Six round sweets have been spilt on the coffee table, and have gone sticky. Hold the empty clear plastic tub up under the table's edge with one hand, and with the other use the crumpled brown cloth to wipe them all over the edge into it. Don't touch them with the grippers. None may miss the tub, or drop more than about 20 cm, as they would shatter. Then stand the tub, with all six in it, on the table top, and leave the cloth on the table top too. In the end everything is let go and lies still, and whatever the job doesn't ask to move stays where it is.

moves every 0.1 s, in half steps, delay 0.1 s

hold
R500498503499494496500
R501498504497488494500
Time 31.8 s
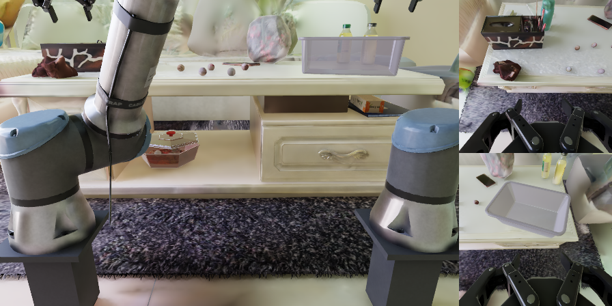C519 R604487487502587550600498500088 L395491486503589546600496502088

R502496509495480488500
R504494513494472484500
R505492517491464481500
R508492520490456477500
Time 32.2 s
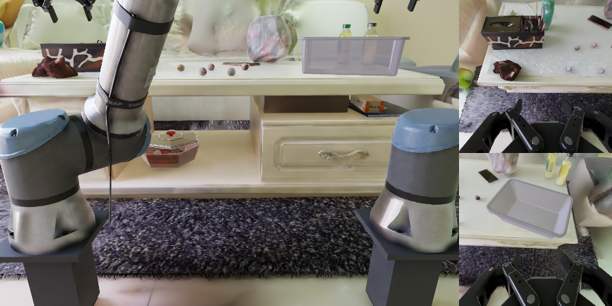C519 R604486488502587549600494507088 L395491486503589546600496502088

R507492523488450475500
R509492527487444471500
R510492529487438471500
R513492532486432470500
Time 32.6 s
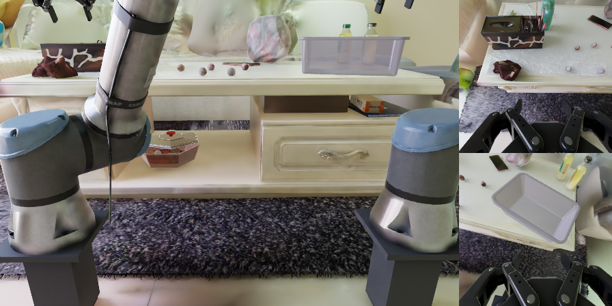C519 R605485491502589545595485527088 L395491486503589546600496502088

R514492533484428471500
R517492536484426471500
R517494539486424472500
R518494538484424474500
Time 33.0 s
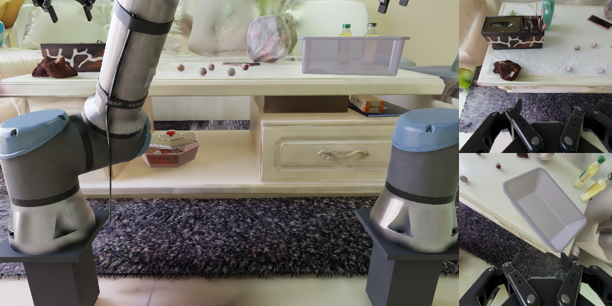C519 R606485495501592539580476554088 L395491486503589546600496502088

R520496539486424475500
R520498539485426478500
R521498538487428480500
R521500535489432483500
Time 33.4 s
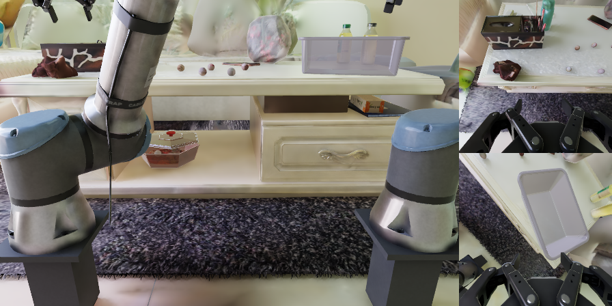C519 R609484499499594533557473578088 L395491486503589546600496502088

R520500533491436484500
R520502531491442487500
R517502528493448490500
R516502523495456491500
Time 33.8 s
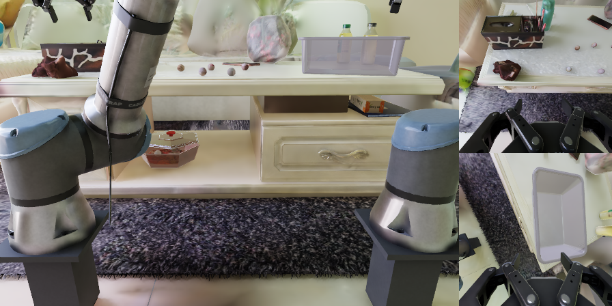C519 R611484503497596529532474591088 L395491486503589546600496502088

R513502520495464494500
R511500515496474496500
R507500510497484497500
R504500504499492499500
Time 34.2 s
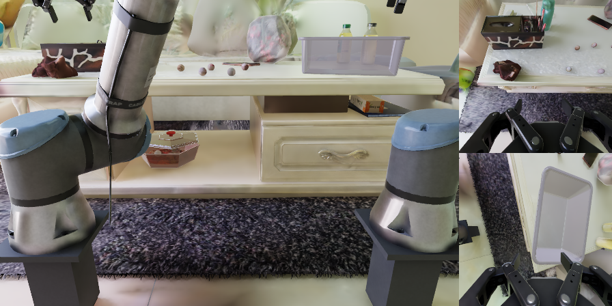C519 R613485506496597526516475596088 L395491486503589546600496502088

hold
hold
hold
R501498501500498500500
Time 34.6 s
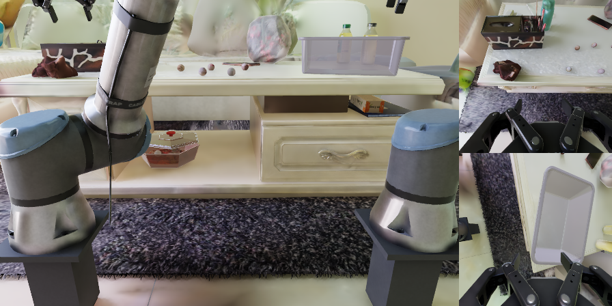C519 R613485506495597525513476596088 L395491486503589546600496502088

R503498503500494500500
R504500507499488499500
R508502512497478497500
R512504516497470494500
R516504521497462494500
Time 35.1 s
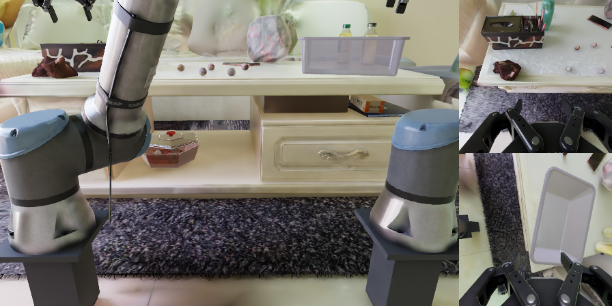C519 R613485507495597524508476597088 L395491486503589546600496502088

R520506525496454493500
R523506528495446494500
R527508532495440494500
R530510535495434494500
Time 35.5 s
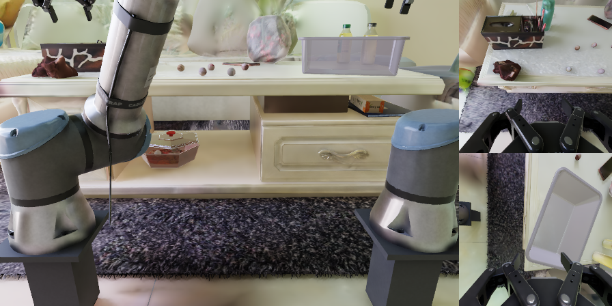C519 R616485510493597522490478597088 L395491486503589546600496502088

R532512538496430496500
R536514540496426496500
R539516540499424496500
R542518540500422497500
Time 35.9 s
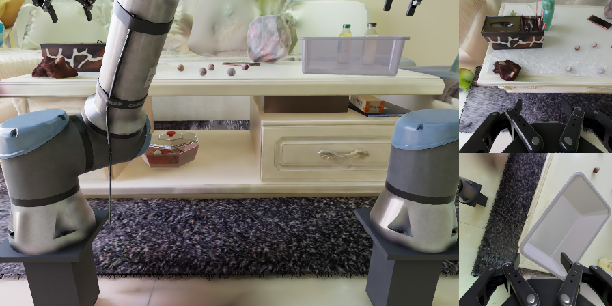C519 R619487514490598517462480590088 L395491486503589546600496502088

R544518539501422499500
R544520539501422501500
R545520537501426501500
R544522536503428503500
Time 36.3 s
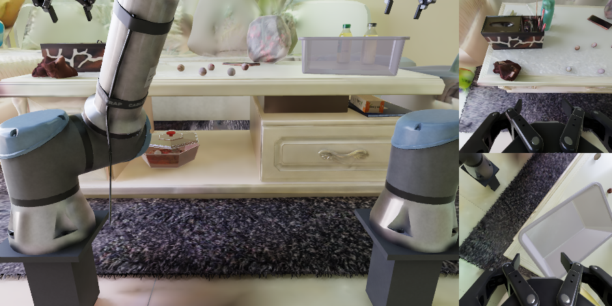C519 R625489519485598513435480574088 L395491486503589546600496502088

R544522533504432502500
R541520530506436503500
R538520527506442503500
R536518524506450503500
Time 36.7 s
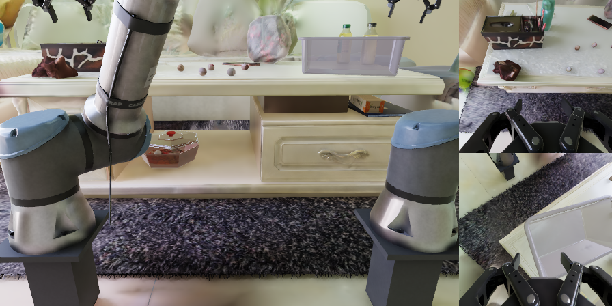C519 R630491523481598510417479552088 L395491486503589546600496502088

R530516521506458503500
R523512517504466504500
R516510512503476503500
R510506507501484501500
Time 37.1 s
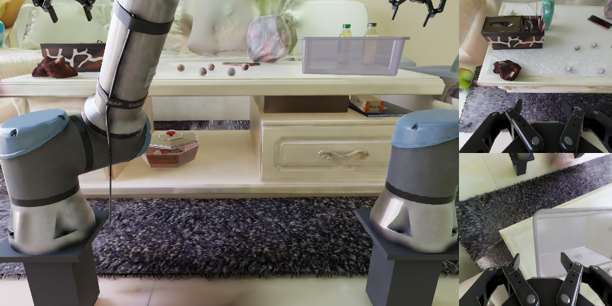C519 R634493525478597508409476535088 L395491486503589546600496502088

R507504505501492501500
R504502502
hold
hold
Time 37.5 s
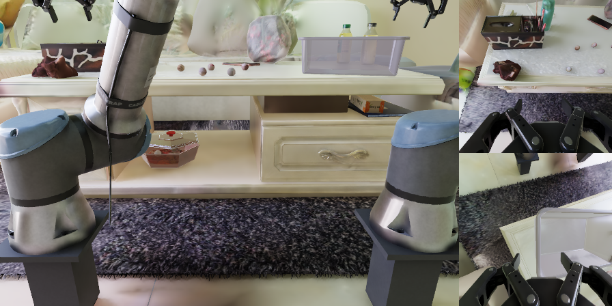C519 R635494526477597507408476530088 L395491486503589546600496502088

L496500504499496499500
L479500516498488491500
L457504536492476483500
L429508559488460473500
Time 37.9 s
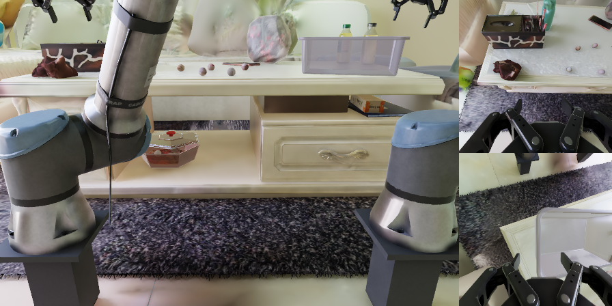C519 R635494526477597508408475530088 L395491487503589546600495503088

L402518582483444461500
L377530602479432454500
L359546616475422449500
L347564624473416446500
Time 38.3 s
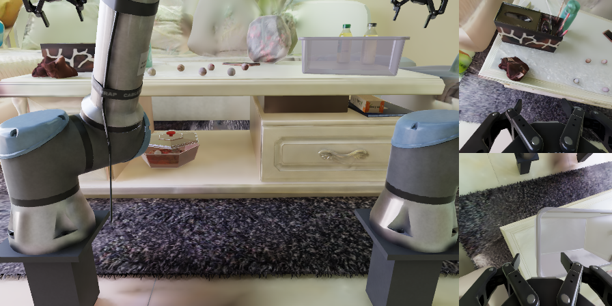C519 R635494526477597508408475530087 L384492496507591541595482524088

L344578626470414446500
L350590621468416450500
L364594609471422456500
L384588590473434465500
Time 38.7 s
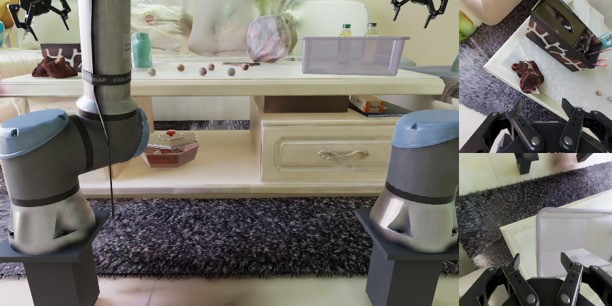C519 R635494526477597508408475530087 L367501510514593534575467557088

L412572567480450475500
L443550544487468482500
L466530525492482491500
L482516513496490496500
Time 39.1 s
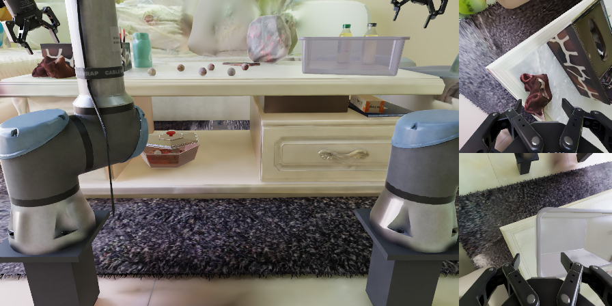C519 R635494526477597508408475530087 L355510519519594529556466576088

L490508507
L494504503
L497502503
hold
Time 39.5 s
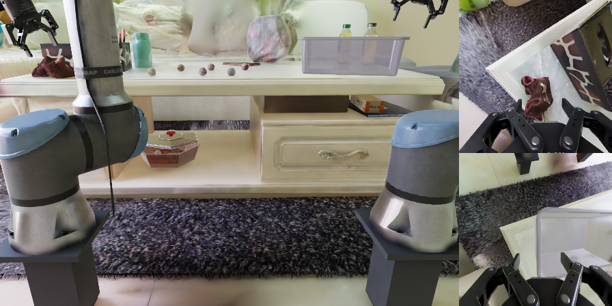C519 R635494526477597508408475530087 L354511520519594528553466578088

hold
hold
hold
hold
R499510499500500500465 L503510503
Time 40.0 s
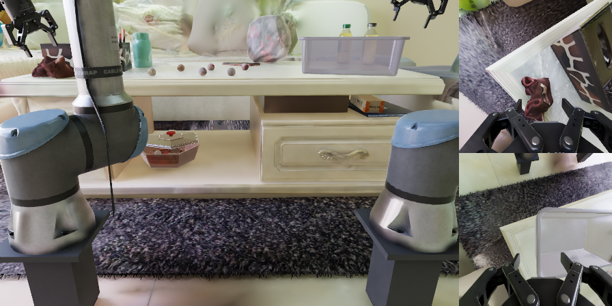C519 R635494526477597508408475530087 L353511521519594528553466578088

R497520497500500500465 L503522506
R497522497500500500465 L503524506500502500500
R496530498 L505534509
R494534500500500500480 L507538510
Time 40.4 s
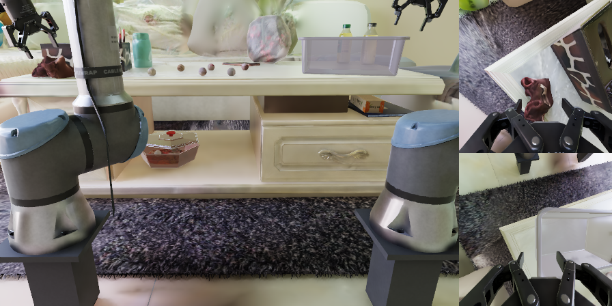C519 R635495526477597507408475530065 L353513521519594529553466578088

R493540501 L508542512
R493542501 L508544512
R493540501 L509544510
R493534501 L508536509
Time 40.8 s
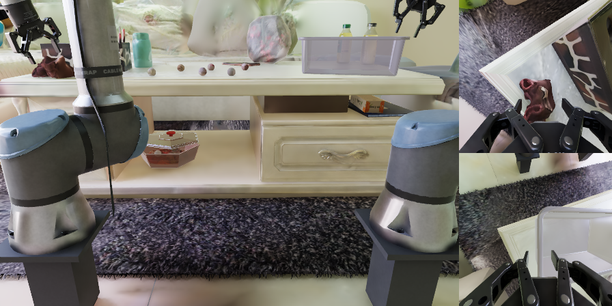C519 R634500526477597507408475530052 L354517523519594528553466577088

R493530501 L507530507
R493528501 L505524506
R494528503 L506520503
R494528503 L504516502
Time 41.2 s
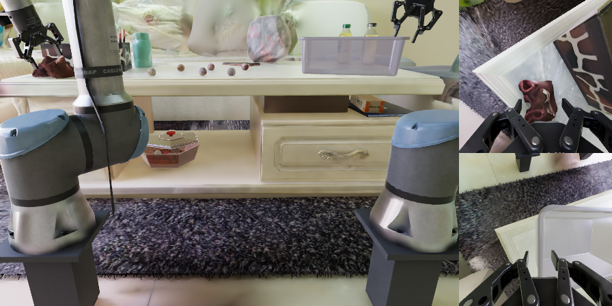C519 R633504526476597507408475530052 L355521524519594528553466577088

R494526503 L504514502
R496524501 L504514502
R496520501 L504512502
R496518501 L504512502
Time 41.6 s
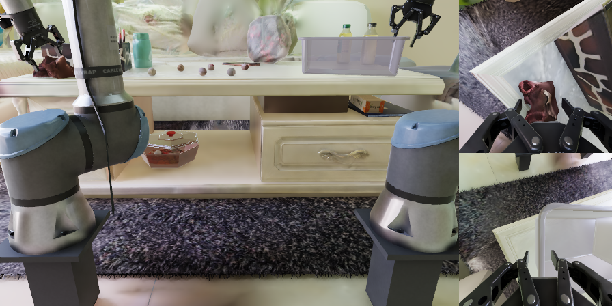C519 R632507526476597507408475530052 L355522524519594528553466577088

R496518501 L504510502
R496516501 L504510502
R497514500 L503510500
R497512500 L503508500
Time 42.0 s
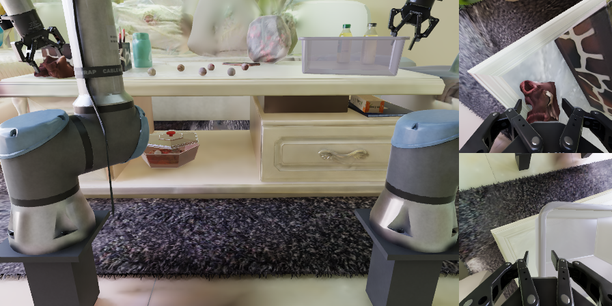C519 R632509527476597507408475530052 L355523524519594528553466577088

R499510501 L503506500
R499508501 L503506500
R499508501 L503504500
R499508501 L501504499
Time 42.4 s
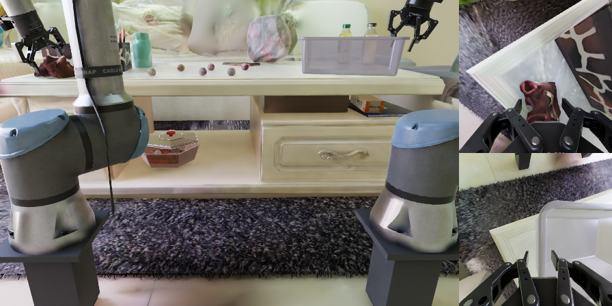C519 R632510527477597508408475530052 L355524524519594528553466577088

R499510501
R497510500
R497510500
R497510500
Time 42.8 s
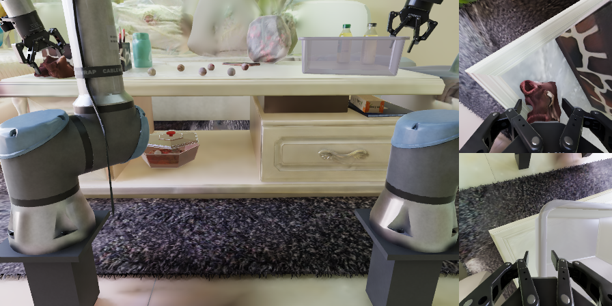C519 R631511527477597508408475530052 L356524524519594528553466577088

R499510501
R499510501
R500510500
R500508500
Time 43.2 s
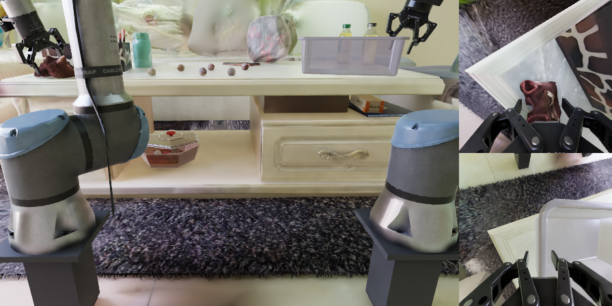C519 R631512527477597508408475530052 L356524524519594528553466577088

R500508500
R500504500
hold
hold
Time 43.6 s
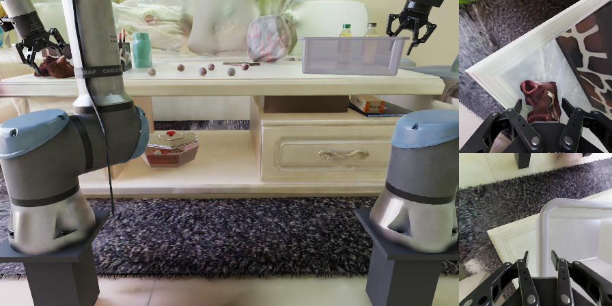C519 R631512527477597508408475530052 L356524524519594528553466577088

hold
R500502500500502500460 L501498501500502500460
R500502500500500500460 L501498501500502500460
R500502500500500500460 L501498501500502500460
L500500500
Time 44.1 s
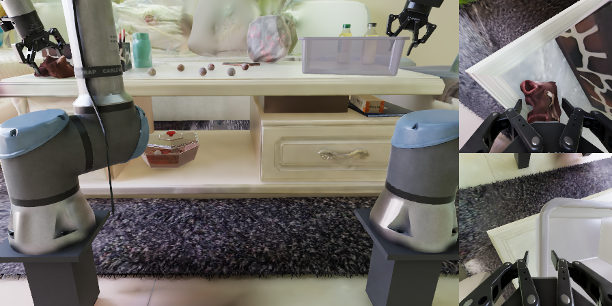C519 R631513527477597508408475530045 L356524524519594528554466577083

R500500500500500500463 L500502500500500500460
R500500500500500500478 L500502500500500500460
R500500500500500500488 L500502500500500500460
R500500500500500500488 L500502500500500500460
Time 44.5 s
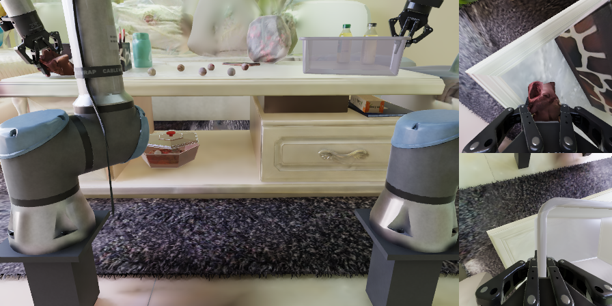C519 R631513527477597508408475530012 L356524524519594528554466577054

R500500500500500500489 L500502500500500500460
hold
hold
hold
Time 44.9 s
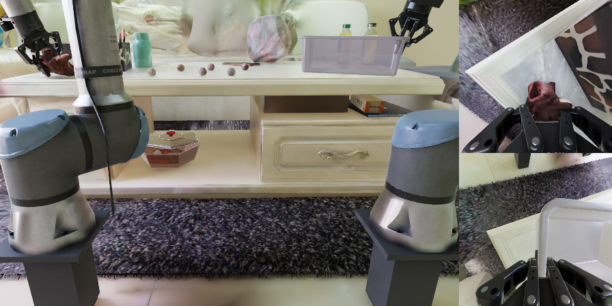C519 R631513527477597508408475530011 L355524524519594528554466577054

hold
R500490500 L500490500500504500490
R500480500 L500480500500508500490
R493466490500498500490 L511466500500518503490
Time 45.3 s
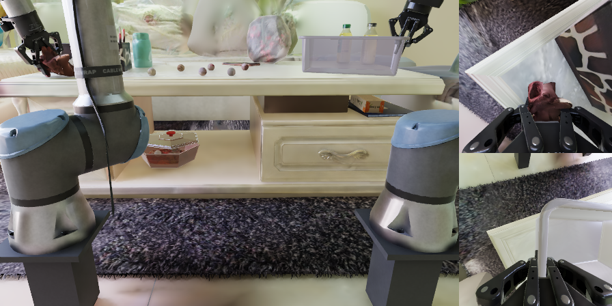C519 R631513527477597507408475530011 L356524524519594528554466577054

R488452481500496500490 L521452500501530504490
R478442458500492500490 L545442499502542509490
R469434442500486500490 L567436499504554510490
R457426417501482499490 L594424496502560511490
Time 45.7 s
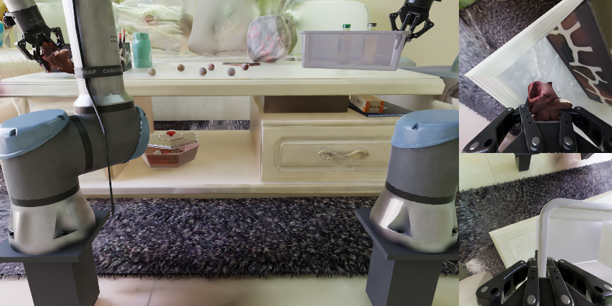C519 R630508524476597507407475529011 L358520524521594526563467570054

R449420400501478499490 L612416495504564513490
R441414386501474499490 L628410494504568513490
R438412376500472500490 L638406493504568513490
R435408370500472500490 L645402492504570513490
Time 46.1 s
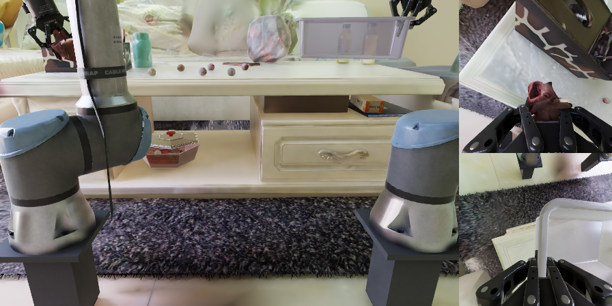C519 R624499514476597505405476521011 L371511524523595521580469551054

R432408367500472500490 L648402492504568513490
R433410371500472500490 L643404491504568513490
R436414374500474500490 L638406490504568513490
R444424391500476500490 L619418491502564511490
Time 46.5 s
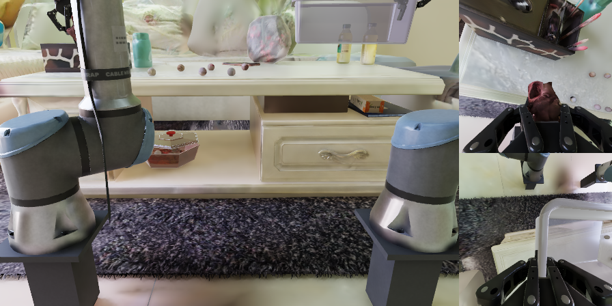C519 R616488498476597502403476509011 L388500523523596516593473526054

R453434407500480500490 L602428493502558511490
R467452435500486500490 L571448495502542509490
R479468459500490500490 L545466496501528504490
R490482477 L526482498500516503490
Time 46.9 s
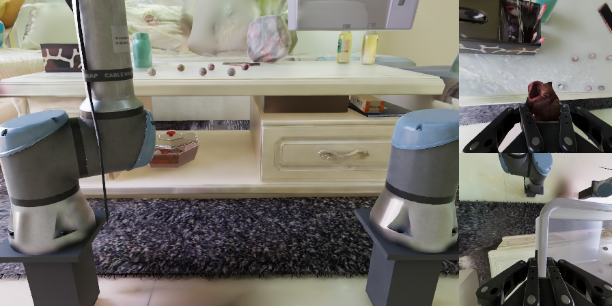C519 R610480487476597500403476501011 L400491522522597511597477503054

R495490488 L513490499501508501490
R497494494 L506494500
R499496499 L503496500
L500496500
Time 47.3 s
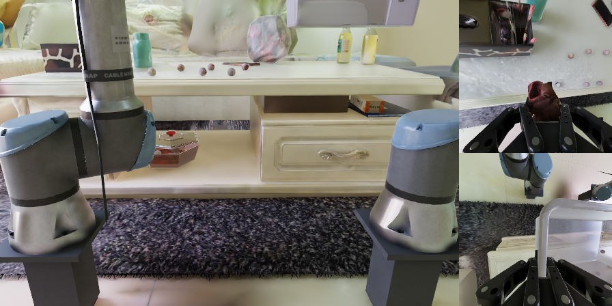C519 R609478484476597500403476499011 L403490522522597510598478498054

L500496500
L499496501
hold
hold
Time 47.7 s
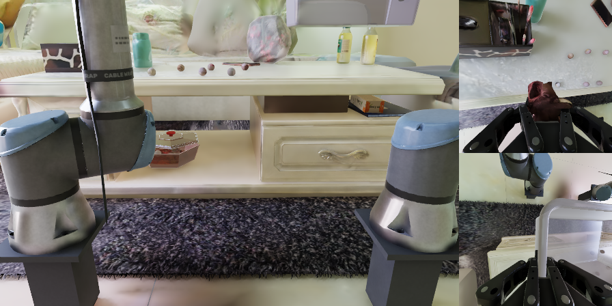C519 R609478484476597500403476499011 L403490522522597511598478497054

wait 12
R493504501
R470512506
R436524510500500497490
R393538514
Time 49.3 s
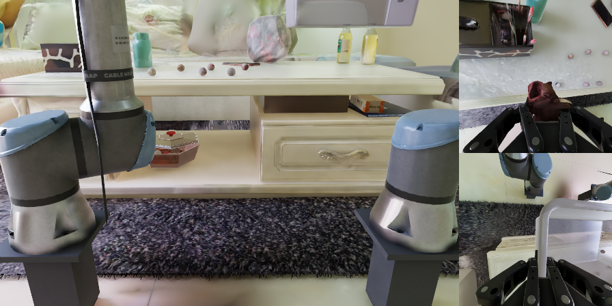C519 R608479485476597499403476499011 L403489522522597511598478498054

R349554513500500494490
R312570504
R280584490
R259594471502498496490
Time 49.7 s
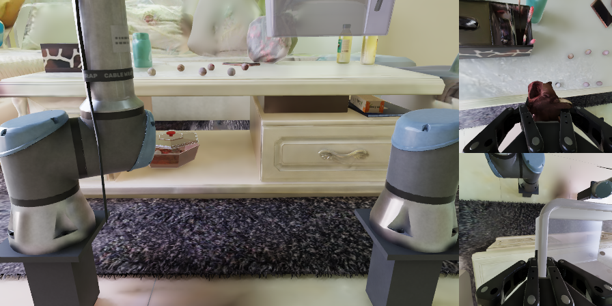C519 R592485487478597499403478499011 L403489522522597511598478498054

R312574469
R307580452
R308584432
R299592413503498503490
